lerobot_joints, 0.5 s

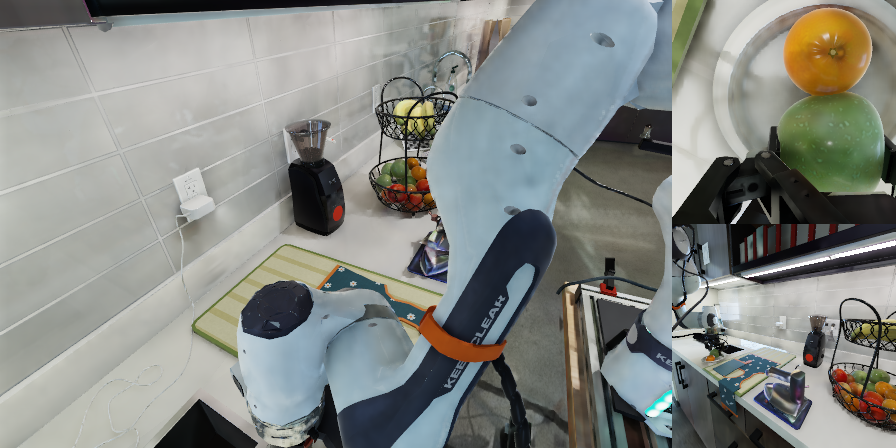R joints 32 32 8 -114 -7 151 17, 486 404 33, 6 7 -100, -44 90 3, 63. Camera 301 537 603, 43 -72 -54, -88 -47 -7
{"j1.pos": 31.7, "j2.pos": 31.6, "j3.pos": 7.7, "j4.pos": -114.2, "j5.pos": -7.2, "j6.pos": 150.8, "j7.pos": 17.2, "grip.pos": 72}

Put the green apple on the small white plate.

{"j1.pos": 33.0, "j2.pos": 34.1, "j3.pos": 6.2, "j4.pos": -110.4, "j5.pos": -7.3, "j6.pos": 149.8, "j7.pos": 18.6, "grip.pos": 26}
